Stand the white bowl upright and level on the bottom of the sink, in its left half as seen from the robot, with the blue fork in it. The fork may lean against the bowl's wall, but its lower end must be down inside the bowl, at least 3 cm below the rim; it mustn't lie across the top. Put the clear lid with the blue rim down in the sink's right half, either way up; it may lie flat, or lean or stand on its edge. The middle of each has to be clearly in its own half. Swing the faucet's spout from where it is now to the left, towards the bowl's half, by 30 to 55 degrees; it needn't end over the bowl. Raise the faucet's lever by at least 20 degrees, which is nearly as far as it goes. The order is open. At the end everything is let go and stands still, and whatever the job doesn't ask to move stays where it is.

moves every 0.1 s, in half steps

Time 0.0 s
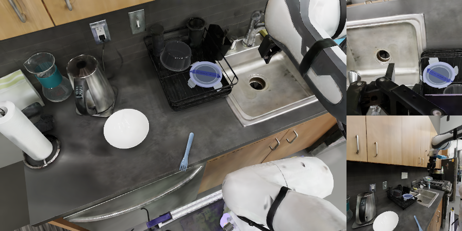C560 R574632370507598517404511476089e573584241

R514514525504498498500
R524530551507496498500
R546554592513494492500
R563576622516492489500
R574590641517488488500
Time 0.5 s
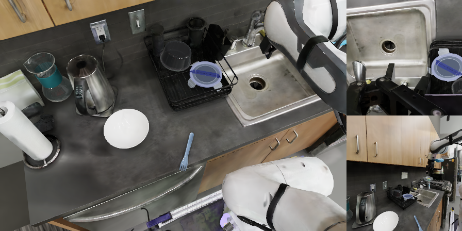C560 R579638382509597524404515475089e573581247

R576596649518488486500
R578594653518486486500
R578592653521486486500
R576590655521486486500
R576588655520488483500
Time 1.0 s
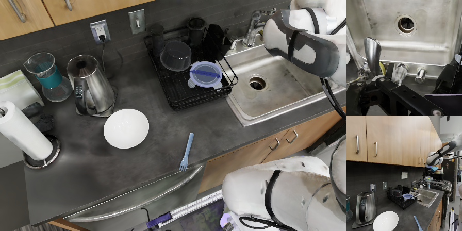C560 R592656409513592538407525472089e572572269

R577584660522488481500
R577578668524490478500
R574572678528492476500
R569566684532494474500
R560554690536496472500
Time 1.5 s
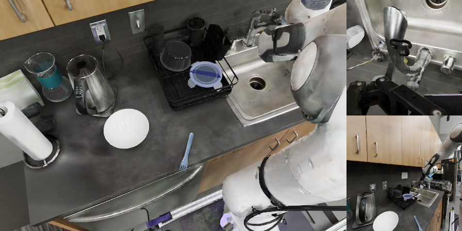C560 R604670437520581555412539474089e567570301

R553542690540498473500
R542530664537498478500
R534520635533498482500
R527510588521498488500
R520498553513498492500
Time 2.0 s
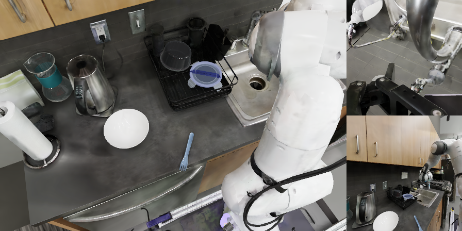C560 R609676460528567569417553482089e561579329

R514488528508500496500
R508482516506500499500
R504484511
R504488508
R504492505
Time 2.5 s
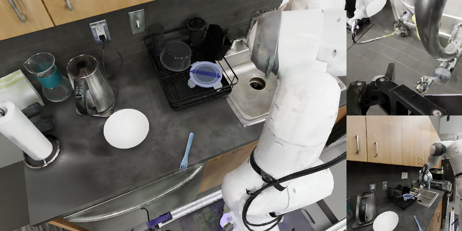C560 R610675463528565571418554483089e561581331

R502494504
R499498502
hold
hold
hold
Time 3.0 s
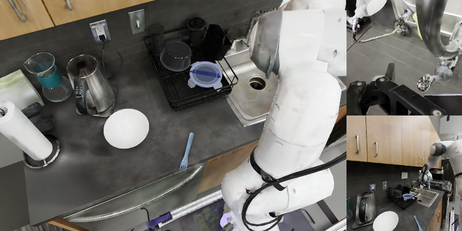C560 R610675463528564571418554483089e561581331

hold
hold
R500504510501500498460
R498508523503500500460
R496510535504500498460
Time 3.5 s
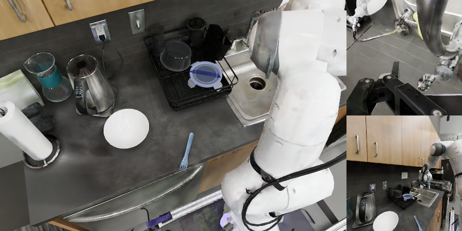C560 R610675464528564571418555483073e561581332

R495514544506500499460
R497516550506500499460
R499516552506500499460
R498508553507500500460
R495502554509500502469
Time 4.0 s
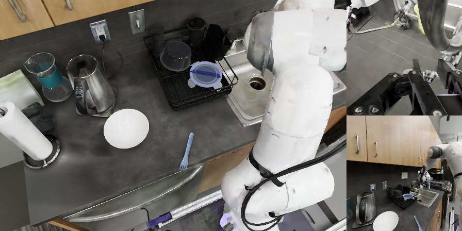C560 R608676471528562574419556483025e561585337

R488492553510500503478
R486486552510500503488
R483482550510500503500
R483480550510500503500
R482480547510502500500
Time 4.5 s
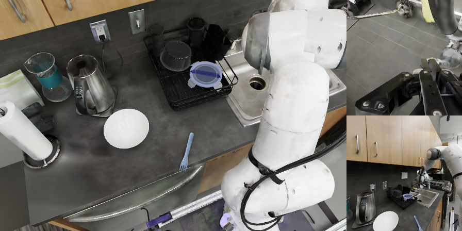C560 R606673478527558577419557485008e561587340

R479478552510500500500
R476480552510500500500
R476484552508500499500
R477490548508502499500
R478494546506502499500
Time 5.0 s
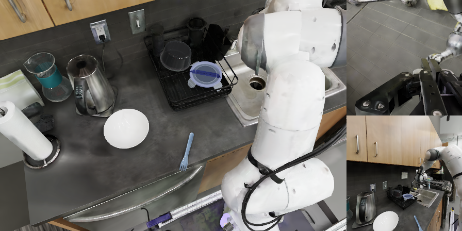C560 R604669483527554579420558487008e559588341

R484500538
R490504530
R496508522
R497510518
R498510516
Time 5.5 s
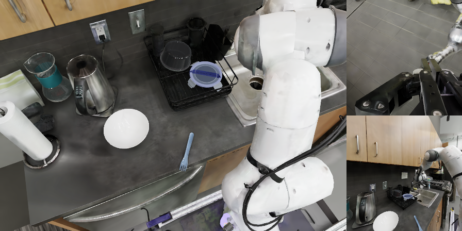C560 R602668486527553580420559488008e558590343

R496508515
R495508514
R495508514
R495508514
R495508514
R495508514
R495508514
R495508514
R495508514
R507516488
R522524461497504500500
R542534421490506503540
R556538385484508505540
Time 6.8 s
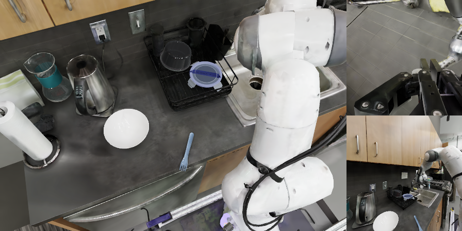C560 R607671482529555578420559489015e559589342

R566538352474508511540
R570532327469508512540
R558540336466508515534
R540548353469506514525
R512570401476500515516
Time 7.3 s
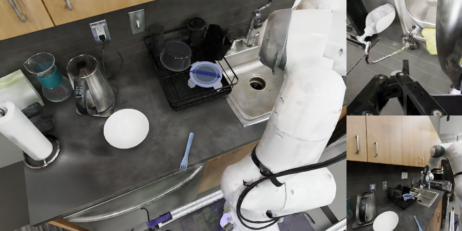C560 R622680460531567567416552486059e567583334

R496588439483494512507
R468590459490496517500
R452588464493500522500
R424558465501506528500
R400528463508510533500
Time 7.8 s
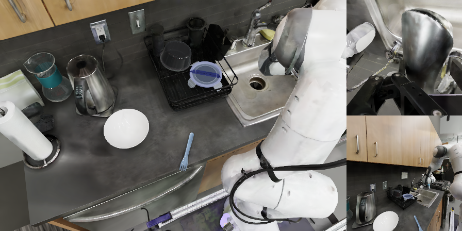C560 R618693454523573565410542485063e574583333

R381514458507516538500
R362512454504518541500
R353508460503520542500
R351506466502520541500
R354502475503520540500
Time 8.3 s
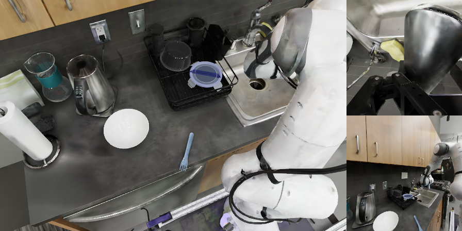C560 R599694452515574566402521499063e571581331

R358502483503522540500
R375500486502520534500
R393500490503518530500
R425498486501512518500
R452498484500506513500
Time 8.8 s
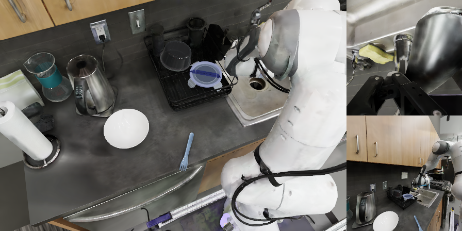C560 R581695454509574567401503510062e565581331

R472498481500502507500
R483498480
R484498478
R484498478
R486496479
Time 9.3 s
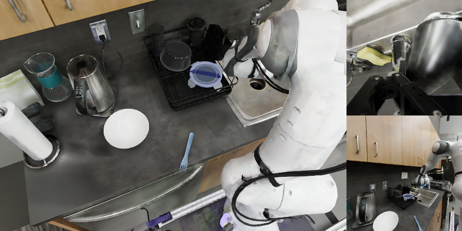C560 R580695453508574567401501511062e565580330

R488494483
R493494490
R496494495
R500496500
R500496503
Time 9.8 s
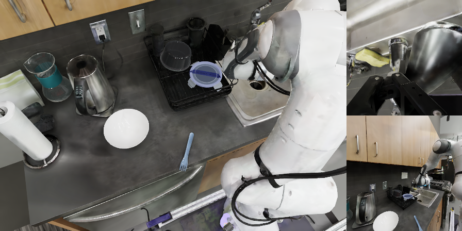C560 R578695451507574566401500510062e565579328

R502498504
R502498504
R502498504
R502498504
R502498504
R502498504
R502498504
R502498504
R500468500493502500500
R499438494484502501500
R494408481474496495500
R488388469466488492500
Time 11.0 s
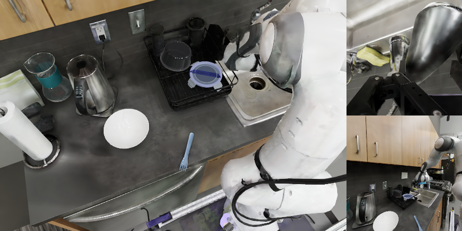C560 R578687451507579561400502509062e563576322

R480416453468472483495
R479454442471460476495
R480494437474450471493
R478520436478444469500
R475528436480440470494
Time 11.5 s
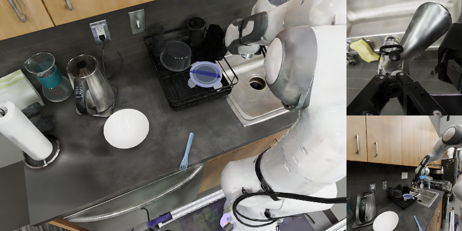C560 R574677443507586551403518483055e561571309

R472524437482438471500
R471518436483436472493
R469514434483436472500
R469512434485436474494
R470512433485438474500
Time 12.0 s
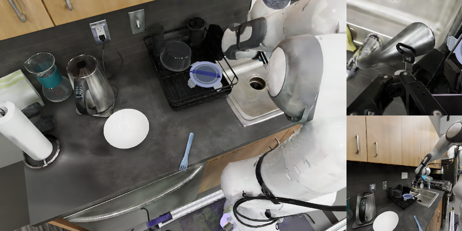C560 R569679434505589545422532446046e560570303

R470512433486438475493
R472512434485438474500
R464516431485436474492
R456520429485436474500
R419540424484438481500
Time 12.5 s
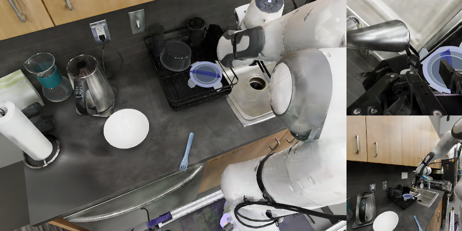C560 R562681424504592540455537419035e559568296

R390558420485442486500
R368572423486454495500
R360578427488462499500
R384566445492474501500
R409554462496480502500
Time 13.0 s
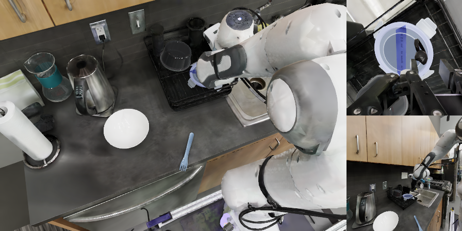C560 R539692411499595532480532407035e558568295

R448538483498490503500
R474526495
R489518504
R494512505
R494512505
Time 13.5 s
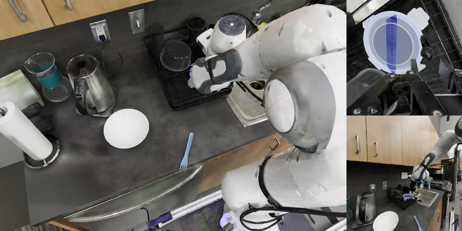C560 R535695409498595532483531406035e557568296

R494512505
R494512505
R495510504
R496504502
hold
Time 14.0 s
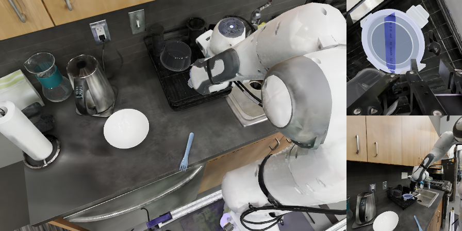C560 R534697409497595532482530407035e557569298

R500496503
R502496501
R502496501
R502496501
R500496503
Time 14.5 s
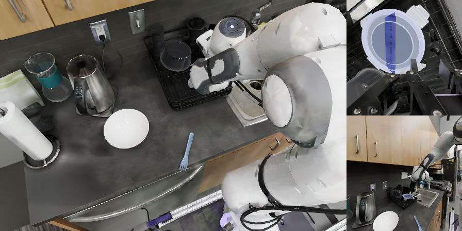C560 R534697409497595532482531406035e557569298

hold
hold
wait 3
R499516504491500498500
R497532510481500498500
R494558521465500496500
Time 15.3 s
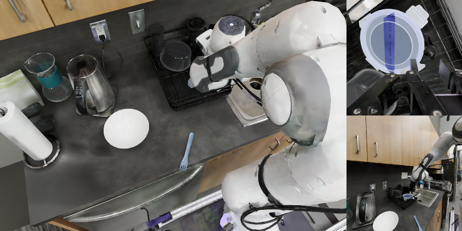C560 R534698409497596528482527405035e556569300

R490578533454500495500
R490582540454500495500
R490582543458500496500
R494574535470500497500
R495566526477500498500
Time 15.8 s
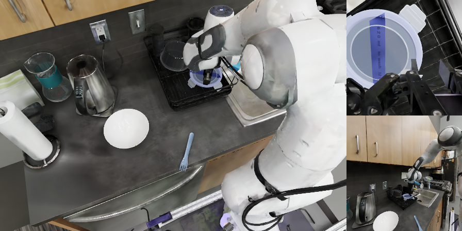C560 R533709414499600505483505402035e553574317

R496558515487502498500
R500550507491502498500
R500538503
R500530503
R501522506
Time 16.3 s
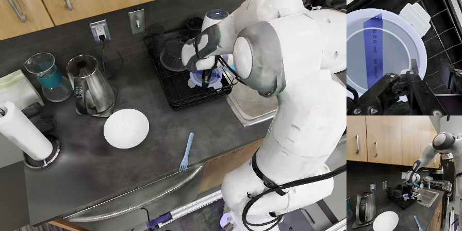C560 R532716414499600500483500401035e552577324

R501520506
R500518507500502500491
R500518507500502500491
R500516507500502500490
R500514507
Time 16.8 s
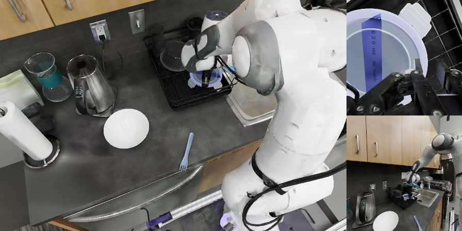C560 R532718414499600499483499401025e551578326

R501512506
R501512506
R499510504
R500506503
hold
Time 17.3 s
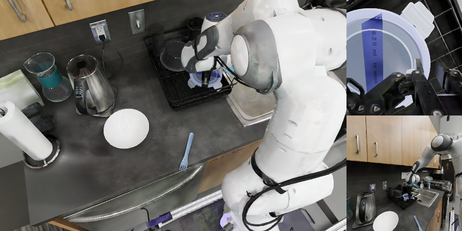C560 R532720415499600500483500402024e551579327

hold
hold
hold
hold
hold
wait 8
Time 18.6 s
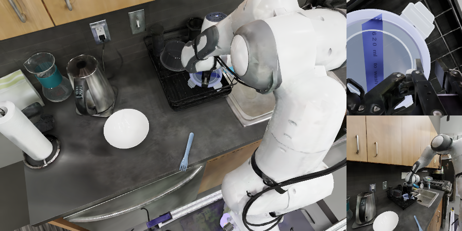C560 R532720415499600500482500402024e551579327

R500500500500498500477
R500500500500498500477
R500500500500498500479
R498500499500498500489
R500500497500498500491
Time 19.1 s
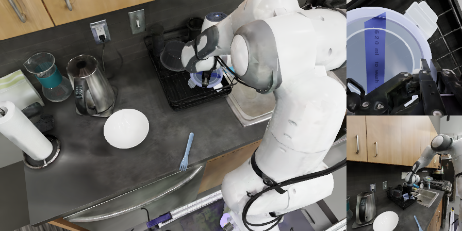C560 R532720415499600500482500402010e551579327

R500500497500498500491
R500500497500498500491
hold
hold
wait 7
R498494496502500507491
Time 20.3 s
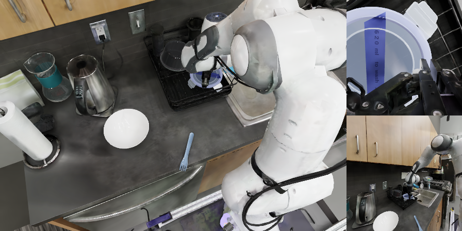C560 R532720415499600500483500401010e551579327

R496490489504500515491
R491486486503506520491
R489480482503510522491
R479476484501522516491
R470474487500534510491
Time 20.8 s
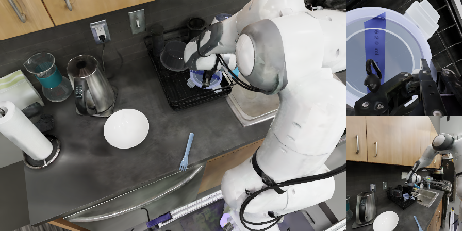C560 R531719414490599501478499403010e553578325

R463474490496544505491
R456474492495552504491
R455478494495554504491
R457480498495556504491
R462482501493556502491
